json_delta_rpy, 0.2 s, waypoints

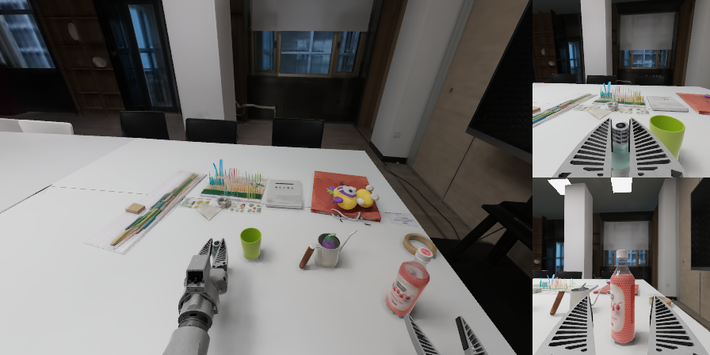R 287 -341 121, 100 -5 9, -5 -100 0, 99. L 510 172 117, 99 3 -13, 3 -100 0, 28. Base. Camera 43 25 618, 87 0 -50, 0 -100 1

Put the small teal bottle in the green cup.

{"right": {"position": {"x": -0.2, "y": 0.0, "z": -0.8}, "rotation": {"roll": 0.2, "pitch": -0.1, "yaw": -0.4}, "grip": 0.83}, "left": {"position": {"x": -0.2, "y": 1.4, "z": 6.9}, "rotation": {"roll": -0.3, "pitch": -0.1, "yaw": 0.2}, "grip": 0.18}}
